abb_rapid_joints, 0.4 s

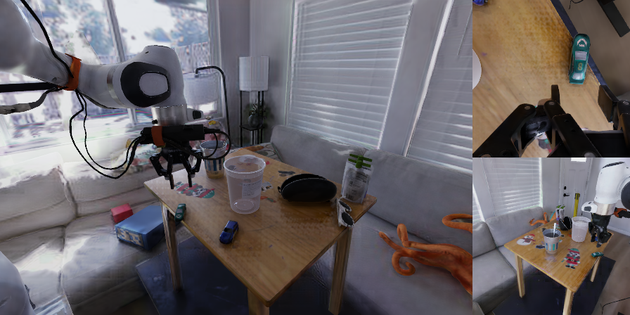R joints 14 -23 -3 -138 -6 113 -38, 411 55 87, -2 -8 -100, -79 61 -3, 45. Camera 126 -458 399, 65 66 -39, 71 -71 -2
MoveAbsJ [13.8,-23.5,-3.3,-137.6,-6.0,112.5,-37.9], vmax, fine, tool0;
g_MoveTo 45.2;

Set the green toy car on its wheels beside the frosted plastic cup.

MoveAbsJ [13.1,-27.7,-5.3,-143.9,-2.8,116.8,-37.2], vmax, fine, tool0;
